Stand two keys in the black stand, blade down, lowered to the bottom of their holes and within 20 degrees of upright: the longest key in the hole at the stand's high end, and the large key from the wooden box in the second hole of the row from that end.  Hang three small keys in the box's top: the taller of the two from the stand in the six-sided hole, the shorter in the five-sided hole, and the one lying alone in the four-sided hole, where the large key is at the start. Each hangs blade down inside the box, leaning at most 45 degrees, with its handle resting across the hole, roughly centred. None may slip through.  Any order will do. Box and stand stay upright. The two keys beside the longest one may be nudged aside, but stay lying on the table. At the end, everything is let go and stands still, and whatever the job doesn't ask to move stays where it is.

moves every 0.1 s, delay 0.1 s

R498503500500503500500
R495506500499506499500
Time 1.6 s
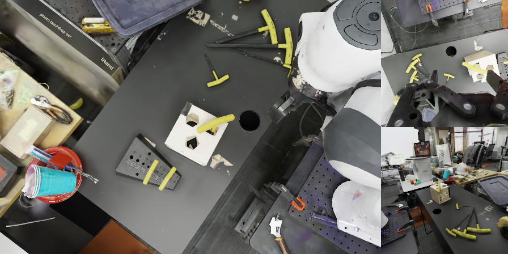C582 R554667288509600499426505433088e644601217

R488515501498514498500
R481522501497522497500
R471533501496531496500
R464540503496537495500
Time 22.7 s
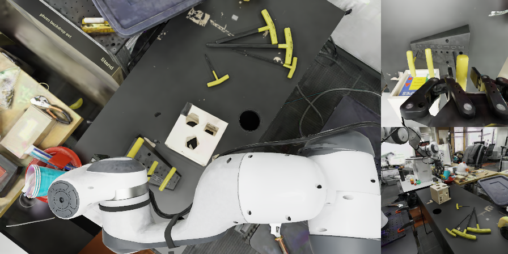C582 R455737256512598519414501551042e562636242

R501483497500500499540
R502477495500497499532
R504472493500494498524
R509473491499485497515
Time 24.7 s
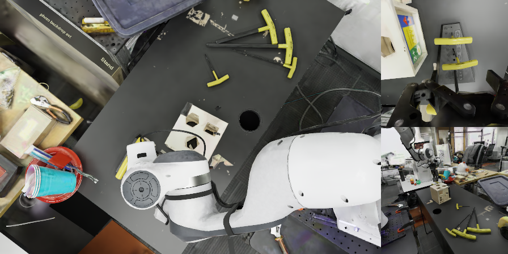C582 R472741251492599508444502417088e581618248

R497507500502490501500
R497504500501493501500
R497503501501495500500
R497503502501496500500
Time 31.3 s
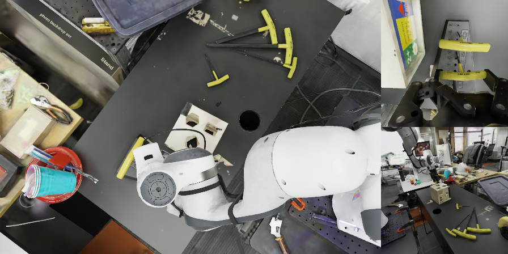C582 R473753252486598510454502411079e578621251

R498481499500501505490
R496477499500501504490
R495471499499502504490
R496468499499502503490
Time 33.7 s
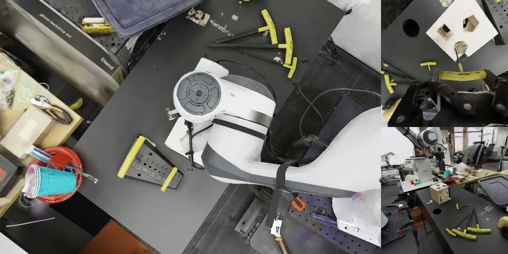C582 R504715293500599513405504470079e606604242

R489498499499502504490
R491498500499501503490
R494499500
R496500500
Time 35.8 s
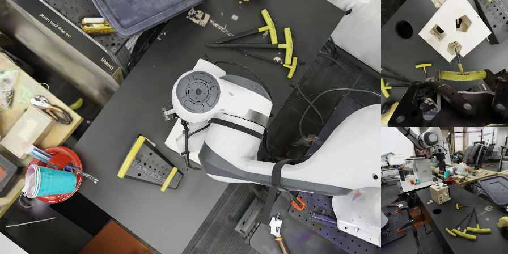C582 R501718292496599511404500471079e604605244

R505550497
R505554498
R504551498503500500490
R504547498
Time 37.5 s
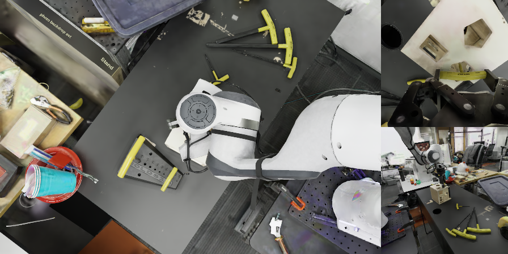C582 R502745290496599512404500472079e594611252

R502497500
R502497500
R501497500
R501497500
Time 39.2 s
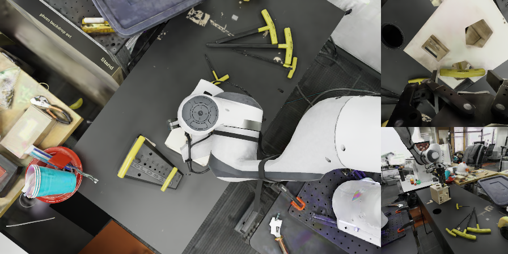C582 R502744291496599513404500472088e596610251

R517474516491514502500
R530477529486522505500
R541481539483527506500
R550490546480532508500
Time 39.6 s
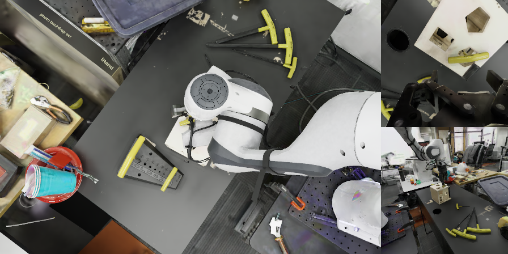C582 R507737297495600506401495489088e600608250

R555497549478535510500
R556506549478537512500
R555511548478537513500
R554518547478537514500
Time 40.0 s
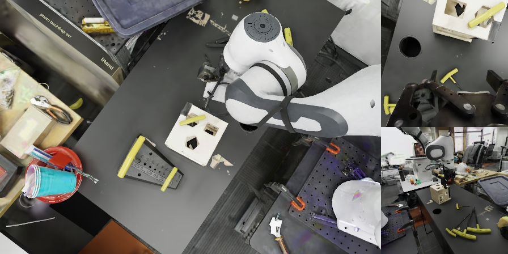C582 R524736314484598490405487529088e607606253

R553522546479538515500
R551529548480538515500
R550534549480538516500
R549538550481538517500
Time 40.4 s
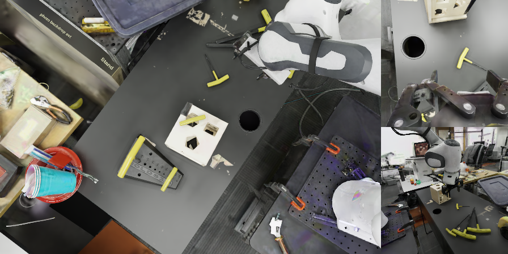C582 R544742329464592482428485567088e612608260

R548540553482539518500
R546541557484539518500
R545541560485539519500
R538538556487535518500
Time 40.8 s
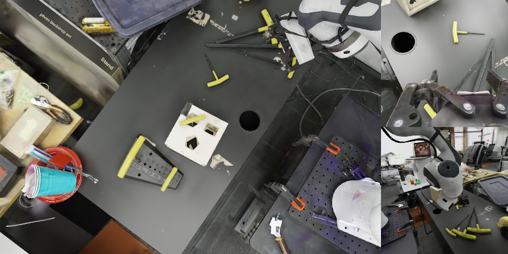C582 R563753343445582487464491593088e617613272

R533535553490532516500
R520526542493524513500
R510519533496517510500
R500510523498509508500
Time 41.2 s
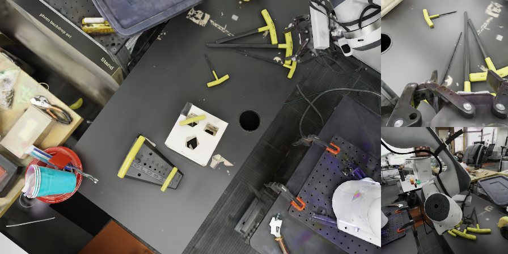C582 R576762354433574498496499600088e623621283

R494504517500505506500
R492501513500503505500
R493500511501502504500
R493501509501502504500
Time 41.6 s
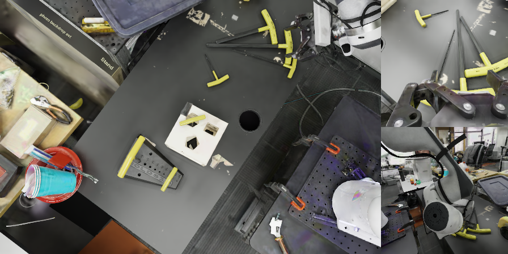C582 R577764357431572500501501600088e624623285

R493501509500502504500
R495502507500501503500
R497503505
R499502503
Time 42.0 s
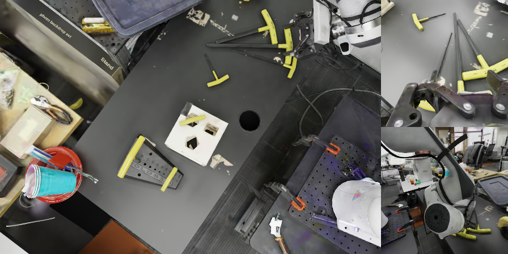C582 R575764359429570501502501600088e624624286

hold
hold
hold
hold
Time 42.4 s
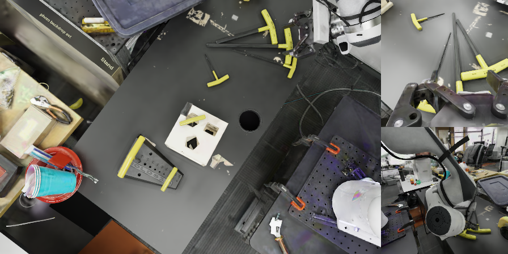C582 R575764360428570501502501600088e624625287

hold
R499499499
R499499499
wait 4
R498501499500500500460
R496503500500500500460
R488509500500500500460
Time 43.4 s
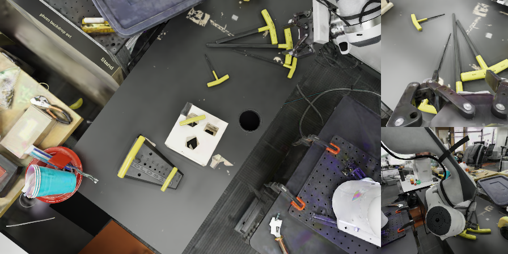C582 R575764360428569501502501600080e624625287

R482515502500500500460
R477522503501500499465
R474528505501500498474
R475531505501500498483
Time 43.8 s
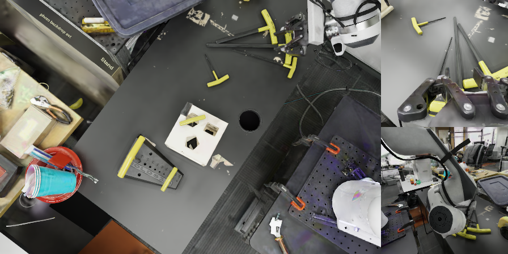C582 R570766359427568501502501600043e623626288

R477531505500500498492
R483528506
R488525506
R493519507
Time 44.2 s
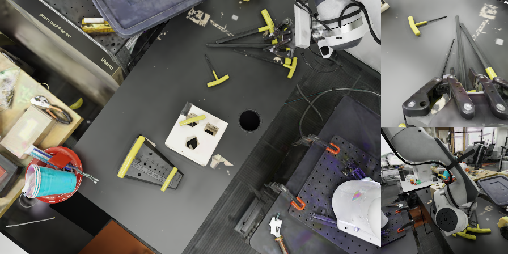C582 R563772359427568500501501600030e620631292

R496515506
R498512505501501497500
R499510504502501497500
R499509504501501497500
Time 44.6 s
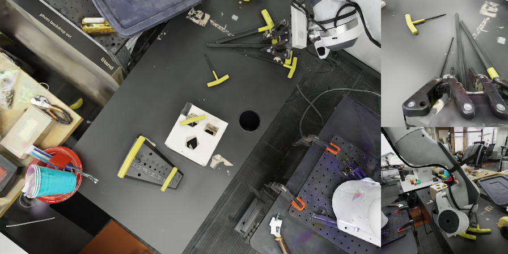C582 R562774360427568500501501600030e620633293

R499508503
R499508503
R499508502
R499507502
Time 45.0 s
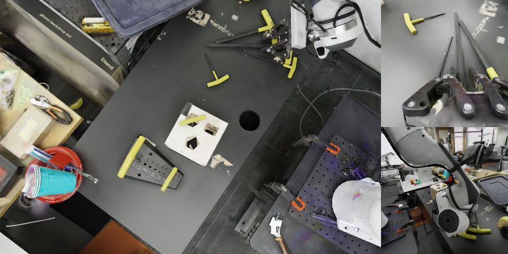C582 R562775360427569501502501600030e619633294

R499506501
R501503502
R502501502
R503500501
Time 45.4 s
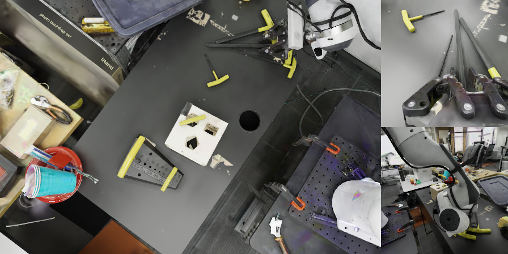C582 R561777360428570501502500600030e618634294

R502499500
hold
hold
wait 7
R500499499500499501470
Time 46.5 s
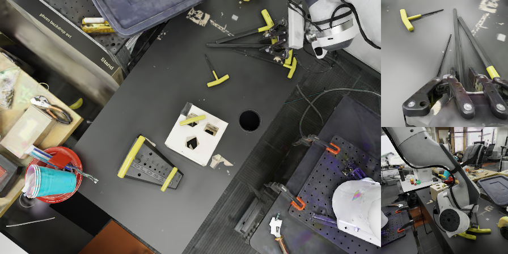C582 R562777361429570502502500600030e618634294

R500499499500499501470
R500499499500499501474
R500500499500499500483
R500500499500499500490
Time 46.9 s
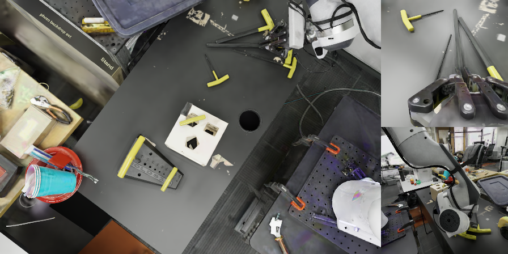C582 R562776361428570501502501600011e618634294

R500500499500499500490
R500500499500499500490
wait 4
R500497499
R500495500
R497486499502498500490
R494478498503497501490
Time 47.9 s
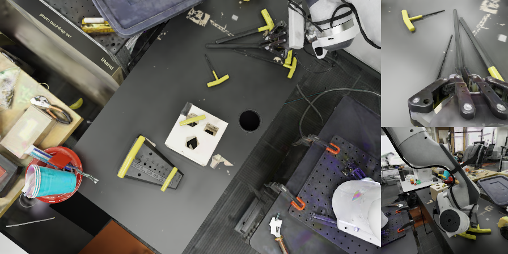C582 R562776360428570501501501600011e618634294

R483467493508491503490
R472457488513485505490
R457451481520477507490
R446449475524471509490
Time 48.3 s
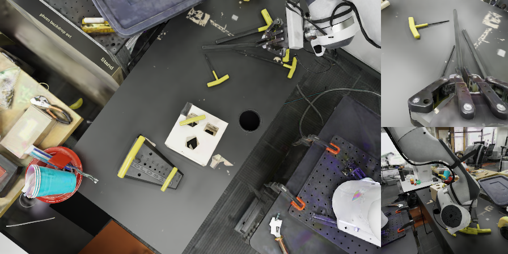C582 R556770359426567499492493599011e617631292

R439450471528467511490
R436452470529466511490
R437454471530465512490
R437455472530465513490
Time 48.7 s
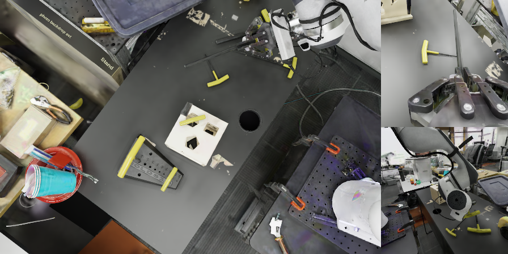C582 R537757351420560489462465586011e615627287

R437456475531465514490
R436457478531465515490
R436458479531466516490
R436459479530466516490
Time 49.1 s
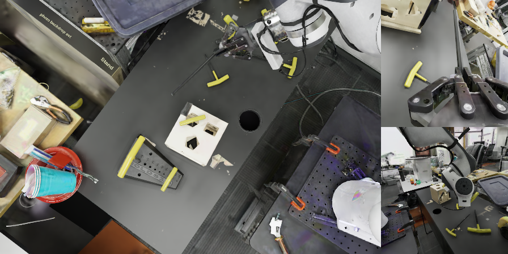C582 R518745341419553476443437553011e611625285

R436461479530466517490
R436463479530465518490
R437466478530465519490
R437469478529466519490
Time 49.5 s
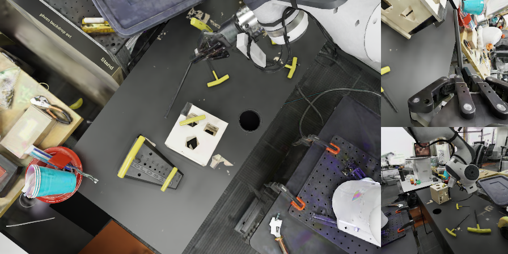C582 R500734331423550462443418509011e606625283

R439471477529466520490
R439472477528466520490
R441474475528466521490
R443474474527466522490
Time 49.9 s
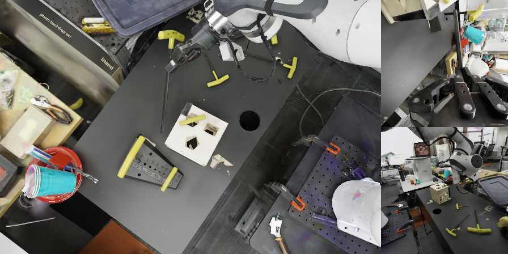C582 R483726321431551449462414466011e600628283

R446476472527466522490
R448477471527465523490
R451479468526465523490
R453480466526465524490
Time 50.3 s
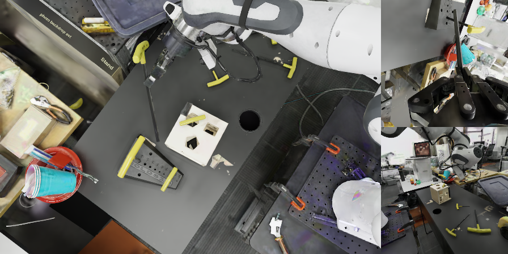C582 R470720309442554439497424435011e593632282

R457482462525465524490
R460484460525465524490
R465486456525465525490
R469487453525465525490
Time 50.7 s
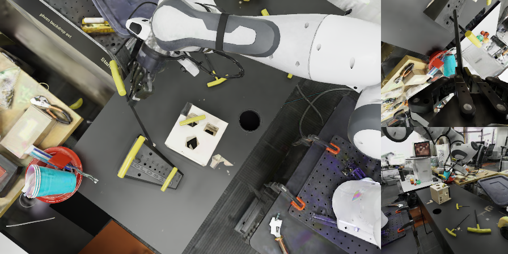C582 R460717295455561435537446424011e586634280

R475490449524465525490
R479492446524465525490
R484494451522469524490
R488495455520473522490
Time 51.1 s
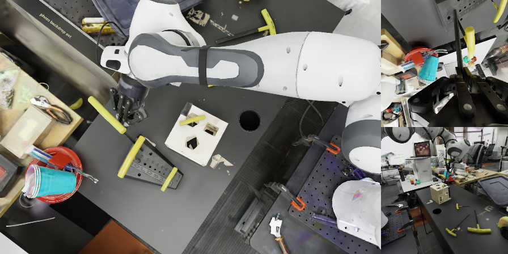C582 R454717277466567434573474437011e582634275

R494495467516481517490
R497494478513487513490
R499492490509493509490
R498491498506497507490
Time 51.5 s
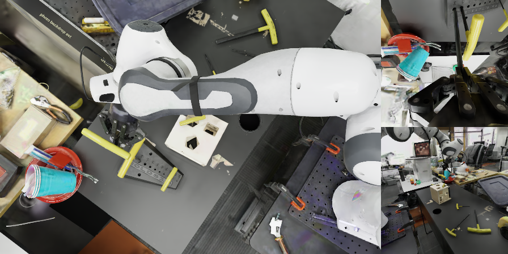C582 R453718265471572437587493452011e580632272

R497490502504499506490
R496491503503500505490
R496491503502501505490
R496491503502501504490
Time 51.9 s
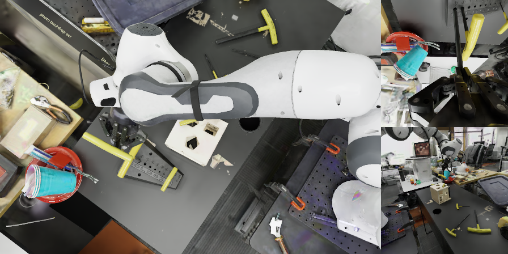C582 R453718265471573438589496454011e580631271

R497491502502501504490
R498492500
R499495499
R500498498
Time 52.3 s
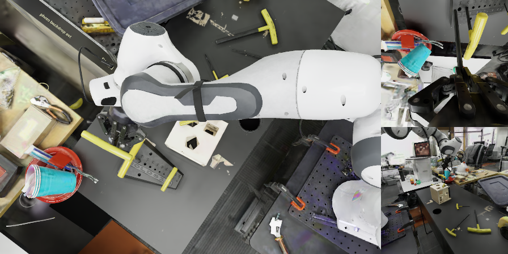C582 R452716266468573440588500453011e582630271

hold
hold
hold
R498499500
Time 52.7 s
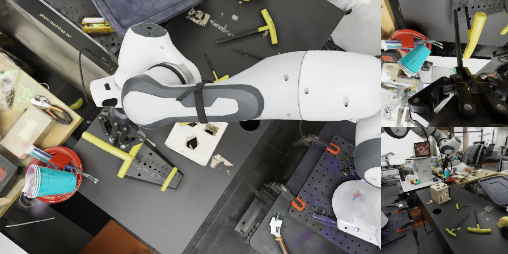C582 R453716265468573440588500453011e582629270

R497499500
R497499500
R498499500
R498500500
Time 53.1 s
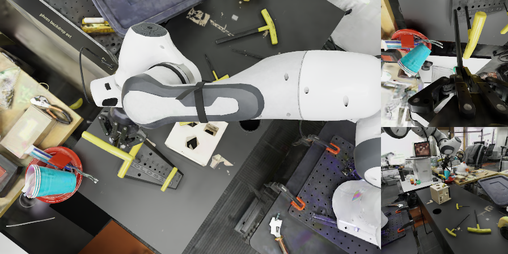C582 R453716265468573440588500453011e582629270

R498500500
R500501499
R502502498
R504504497
R506507495
R508510495501500499490
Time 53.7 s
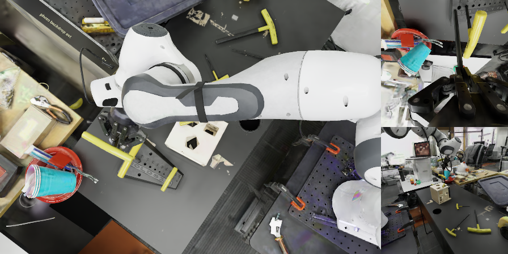C582 R453716265467572439588500453011e582629270

R510512494
R508508495
R507504497
R506500498
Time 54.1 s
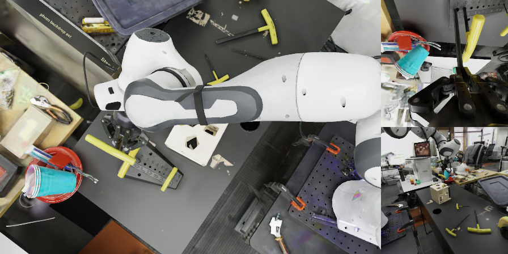C582 R454719264468573439588500453011e582629270

R505499499
R505498499
R505499499
R504499499
R503499499
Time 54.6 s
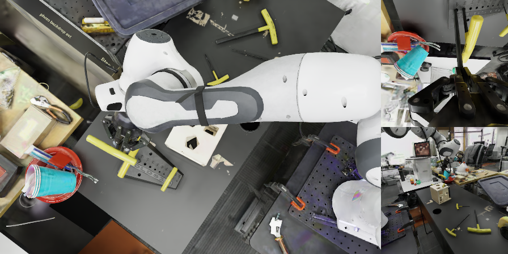C582 R454719264468573440588500453011e583629270

R502499499
hold
hold
hold
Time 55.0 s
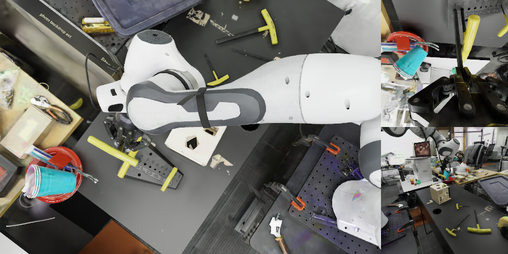C582 R455719263468573440588500453011e583628270

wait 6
R498502500
R498503500
R498503500
R498503500
R498503500
R498503499
R498503499
R498503499
R498502500
R498501500
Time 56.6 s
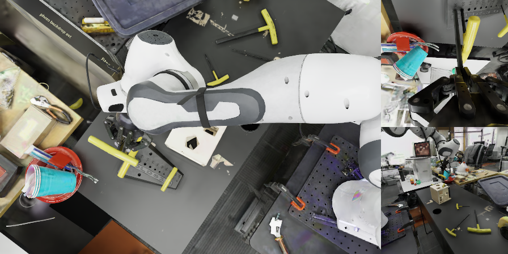C582 R455720263468573440588500453011e583628270

R498500500
R498499500
R498498500
R498498500
R498499501
